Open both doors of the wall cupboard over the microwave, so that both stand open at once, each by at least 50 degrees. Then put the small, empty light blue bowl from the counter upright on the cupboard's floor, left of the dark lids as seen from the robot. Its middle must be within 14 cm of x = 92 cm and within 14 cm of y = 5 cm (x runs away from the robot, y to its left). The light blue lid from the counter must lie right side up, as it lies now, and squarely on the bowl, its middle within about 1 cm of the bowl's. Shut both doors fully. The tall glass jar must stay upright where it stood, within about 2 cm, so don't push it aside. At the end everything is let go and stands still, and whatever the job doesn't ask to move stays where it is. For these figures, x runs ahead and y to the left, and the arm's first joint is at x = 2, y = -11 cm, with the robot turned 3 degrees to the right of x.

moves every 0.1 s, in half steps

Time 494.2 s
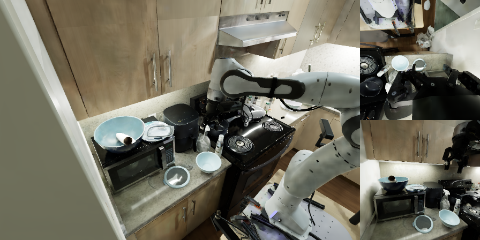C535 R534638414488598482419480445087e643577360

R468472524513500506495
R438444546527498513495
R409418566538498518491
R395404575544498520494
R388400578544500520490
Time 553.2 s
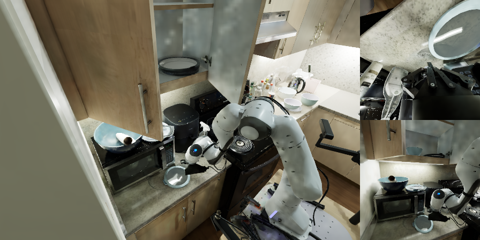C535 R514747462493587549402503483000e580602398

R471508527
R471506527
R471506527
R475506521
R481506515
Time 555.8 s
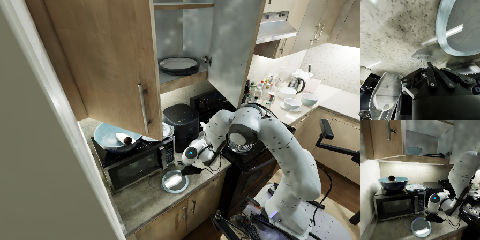C535 R509760470494586550401501485000e573615404

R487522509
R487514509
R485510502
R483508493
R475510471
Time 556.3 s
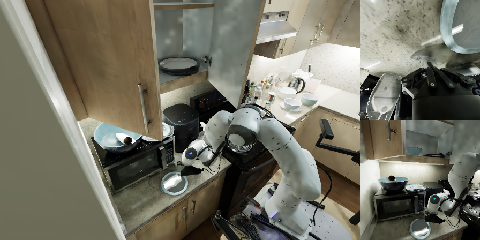C535 R508761469493586550401501485000e572616404

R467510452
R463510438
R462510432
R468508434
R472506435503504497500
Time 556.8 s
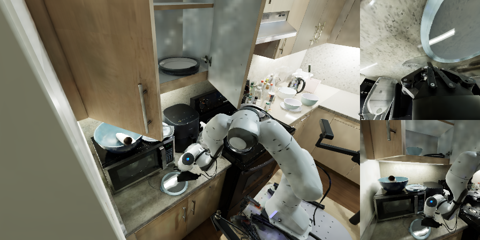C535 R501762458490587549402499482000e570616400

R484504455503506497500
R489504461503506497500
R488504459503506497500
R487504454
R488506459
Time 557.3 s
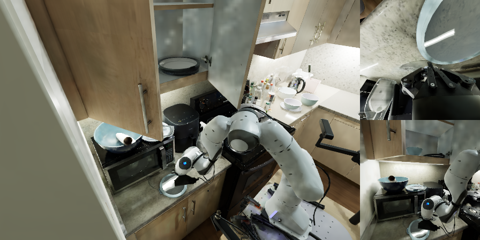C535 R498761452491586550401500483000e569616397

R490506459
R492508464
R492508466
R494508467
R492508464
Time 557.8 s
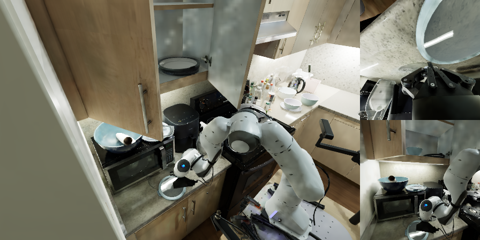C535 R496761448491586550401500483000e568615395

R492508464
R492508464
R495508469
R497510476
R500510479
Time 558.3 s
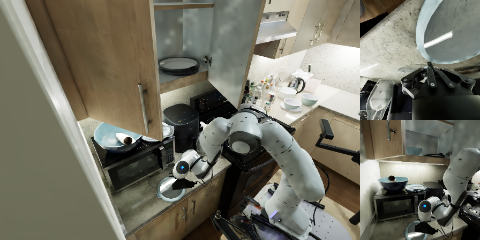C535 R495761445491586550401500483000e568615394

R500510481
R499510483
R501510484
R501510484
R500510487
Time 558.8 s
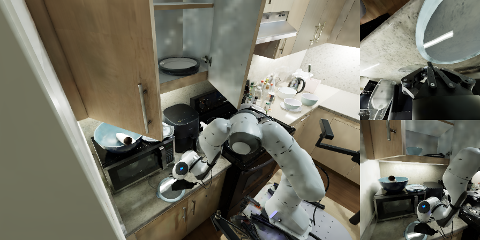C535 R495761444493586551401501485000e568615393

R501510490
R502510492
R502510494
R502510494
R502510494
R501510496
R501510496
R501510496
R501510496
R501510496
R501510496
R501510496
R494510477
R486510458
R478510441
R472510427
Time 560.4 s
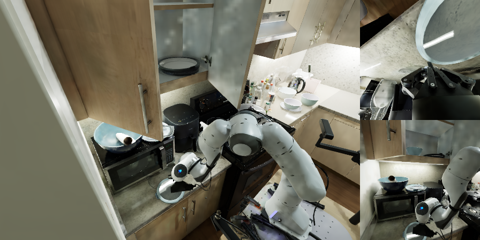C535 R494761442494585552401502486000e567615391

R467510417
R466512414
R469512425495498503500
R473512439495498503500
R481512461
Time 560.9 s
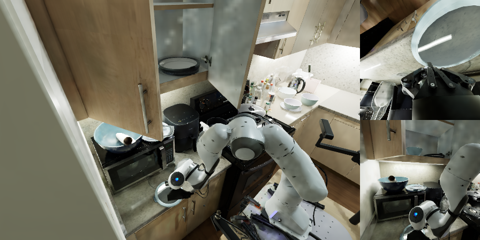C535 R490761429494585552401502485000e566615386

R488510484
R492492493
R493476496
R497442489496500501517
R501410482497498501517
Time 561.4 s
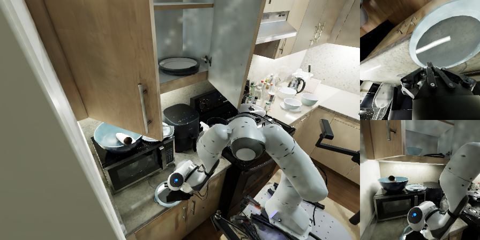C535 R488760425493586550401500486007e567614384

R518374474498496499540
R539346476503498499538
R559342466503498497529
R572350455505498497521
R565388472506498495512
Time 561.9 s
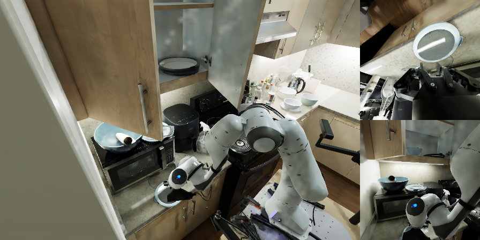C535 R491741415491587549401499485048e576601381

R552422493506498495500
R536450513
R523466526
R515470528
R510470528
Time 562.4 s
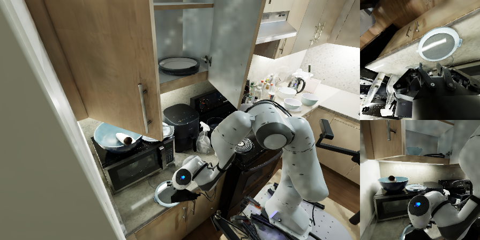C535 R496737412493586550401500485050e581596379

R506470527
R506476521
R505486512
R503496503
hold
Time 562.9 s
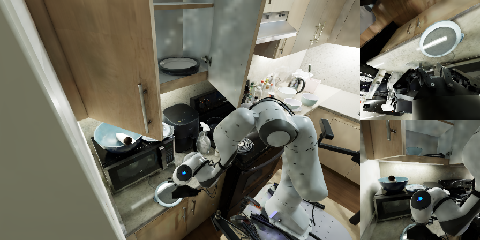C535 R497733415493586551401501485050e584593380

R499506497
R497504497
R494504498
R494504498
R494504498
R494504498
R494504498
R494504498
R496520520500500500486
R497534543500500500486
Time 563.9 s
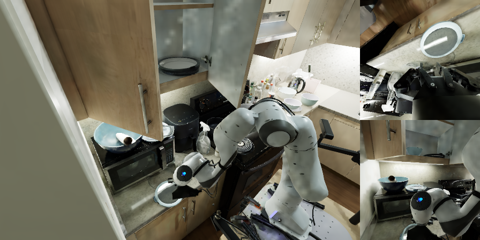C535 R497733415493586551401501485047e584593380

R497548564499500502475
R491556577499498502485
R488560580497498503472
R486560579496498505481
R482562572496498505481
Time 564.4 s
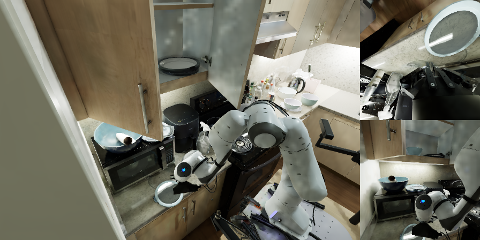C535 R499743429495586551401503486009e578599385

R480564565498496506490
R476570549498496506492
R471576539498498506500
R474576523498498506500
R475574513498500506500
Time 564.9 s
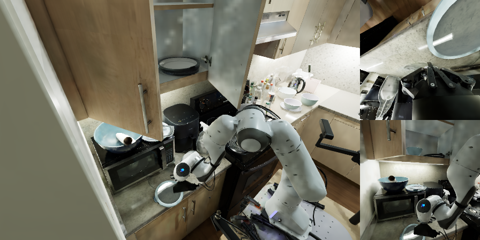C535 R498754436495586551401504485000e571608388

R479564508498500508500
R481554507498500508500
R484538505498498508500
R486528506498498506500
R486516504498500506500
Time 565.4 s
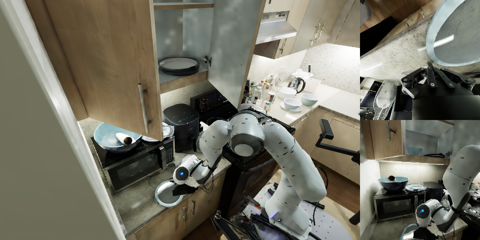C535 R497762437495586551401504485000e567614389

R488510505498500508500
R485506495498500508500
R483506488498500508500
R474506475498500506500
R468506463498500506500
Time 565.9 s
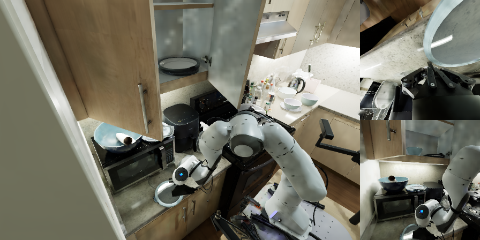C535 R495762435494586551401503484000e567615389

R464508453
R467508452
R473508460
R477510466
R482510471
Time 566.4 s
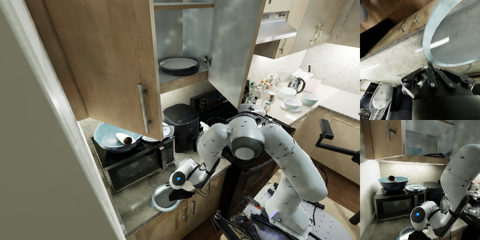C535 R490762429493586551402502483000e566615386

R482510476
R484510476
R482510476
R486512479
R486512479
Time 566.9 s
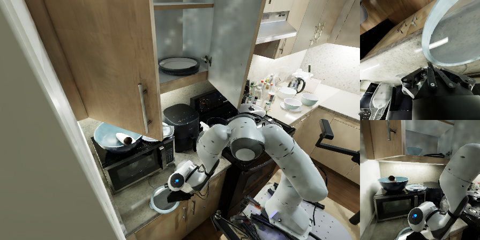C535 R489762426493586551401502483000e565616385

R488512479
R488512479
R491512482
R492512485
R493512487
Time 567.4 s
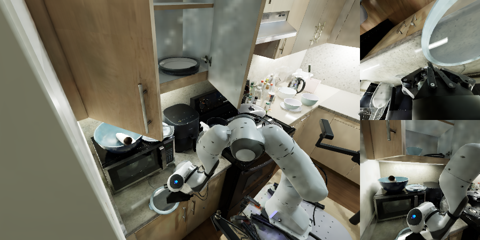C535 R488762425493586551401502483000e565616385

R493512487
R493512487
R493512487
R493512489
R493512489
R493512489
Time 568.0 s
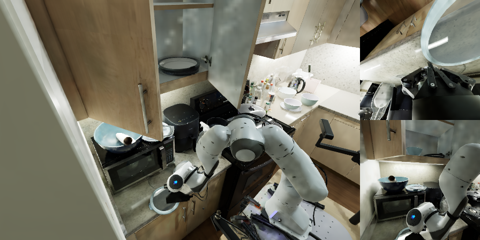C535 R488762425493586551401502485000e565616384

R493512489
R493512489
R493512489
R493512489
R499492497
R505472504
R509438499497500501517
R515406492497500501517
R532374476498498499540
R555354465501498498538
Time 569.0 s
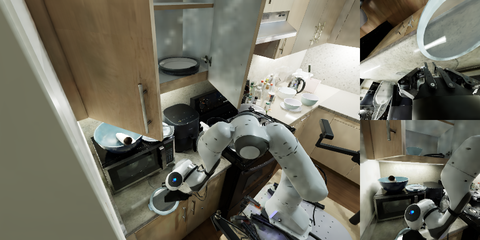C535 R486753422492586550401499486024e569610383

R576356450501498496530
R590364438501498496521
R583402454500498494512
R568436477500498494500
R552464499502498494500
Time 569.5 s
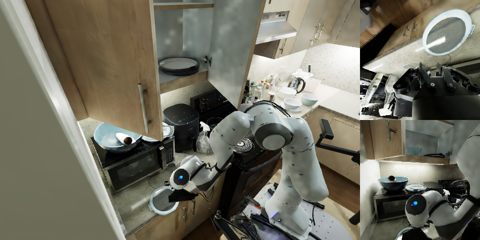C535 R493736412491586550401498486050e581596379

R538478512
R531484516
R521484515
R513484512
R506488506
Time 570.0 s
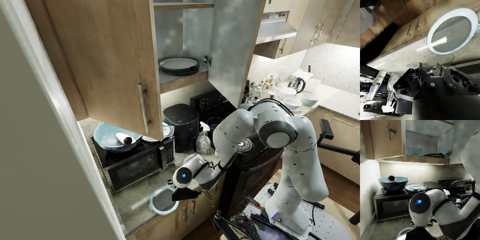C535 R497734413493586551401501485050e583594379

R501494503
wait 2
R497504501
R496504501
R496504501
R496504501
R496504501
R496504501
R496504501
R501508498501496496500e496504501
R514522496506486487500e489510501
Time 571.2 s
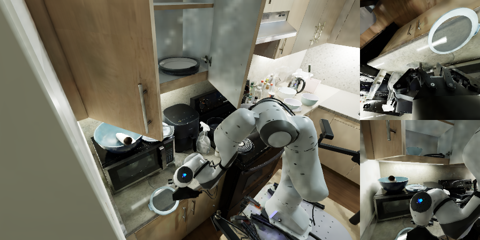C535 R498733413493586551401502484050e584594379

R532540491515472473500e479518502
R548558486524454457500e468526501
R561572479532436443500e460536502
R563576478539422435500e453544504
R556572475545412428500e448552505
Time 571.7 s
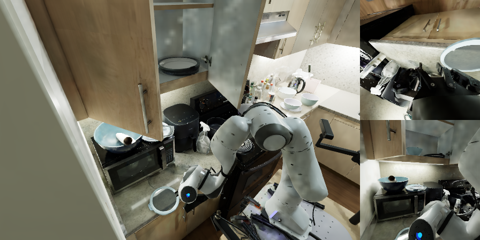C535 R508744411499575566419538455050e578599379

R539564470548404427500e448556507
R514552460551398428500e447560509
R491540447552396434500e448564511
R469528430552398441500e452564514
R452516412551404451500e457564516
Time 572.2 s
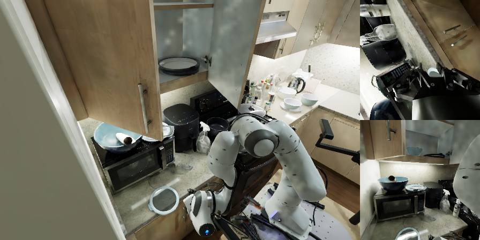C535 R510752402478552582483581444050e569609380

R439506398547410462500e461562517
R436496388544420474500e466558517
R439490387537430482500e472552516
R449486394531442489500e478544516
R460486412523456494500e483536516
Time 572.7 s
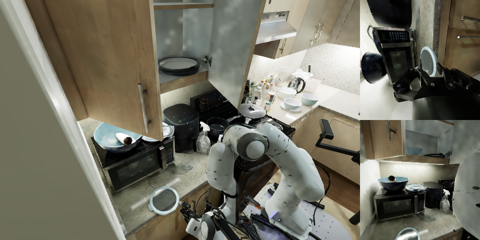C535 R500750384447536577517593468050e563618381

R475488440513472498500e490524514
R486496464506484500500e494514513
R493500481500492500500
R497502491
R499502491
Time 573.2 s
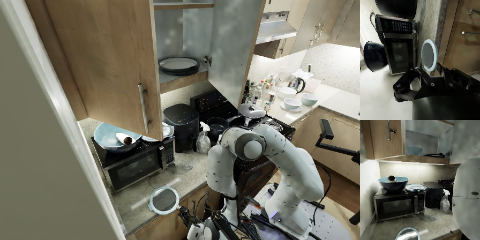C535 R496748378440532573521595476050e562621382

R499502491
R499502489
R500504492
R504504495
hold
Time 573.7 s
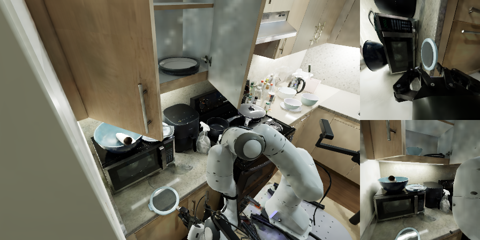C535 R496748377439533572522595476050e562622383

hold
hold
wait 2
R494526506
R488554513
R484580518
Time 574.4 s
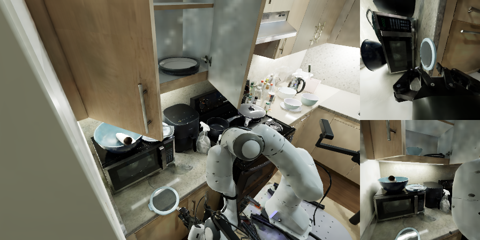C535 R496751377438533571523594476050e561624383

R478598523501502503500
R464582535
R451558544
R450534541
R454518534
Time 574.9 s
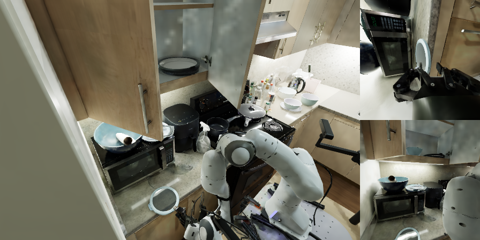C535 R491762384438531572521595477050e558634386

R464514520
R473514513
R479516506
R484516504
R487516502497498495460
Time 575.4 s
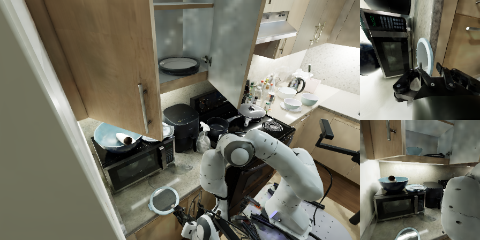C535 R489762386438530572520595477048e557634386

R489516503497498495460
R489514503499498496460
R491510503499498497462
R492506500501498498472
R495502496501498498481
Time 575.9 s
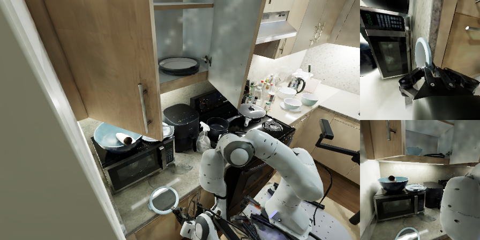C535 R488764387438532572522595476015e557635386

R497502495500498500485
R499502496500500500485
R499502496500500500485
R499500496
R501502496
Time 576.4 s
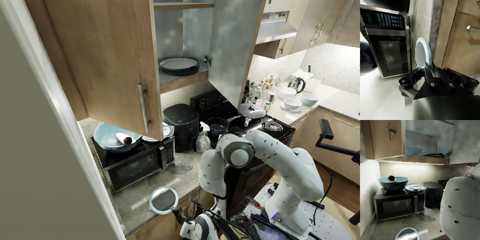C535 R487764387438532572522595477014e557634386

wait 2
R503468499
R503432499
R503400499498498499490
R505370504
R507348519502490494490
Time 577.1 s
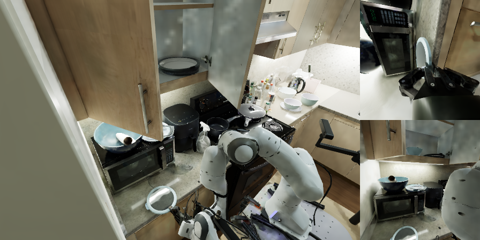C535 R484755384437533570522594475014e560627386

R506338533503484490490
R504330547504474487490
R513366546505478489490
R512362548507472490490
R511358545507468490490
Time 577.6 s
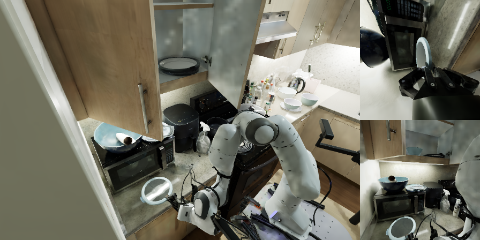C535 R480733388430539560532592477014e575605389

R504342547507464490490
R509328553509470492490
R519364546509482497490
R525366541511486499490
R529368536510492501490
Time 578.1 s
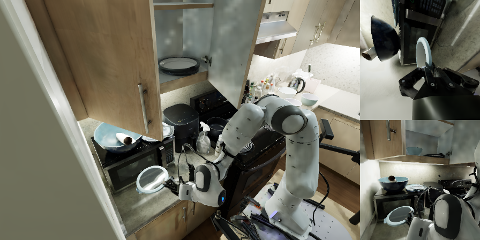C535 R477711394424543549539590482014e592589387

R527356542508496502490
R530342551508504507490
R535334557508510507490
R537334555510514509490
R539336556510516509490
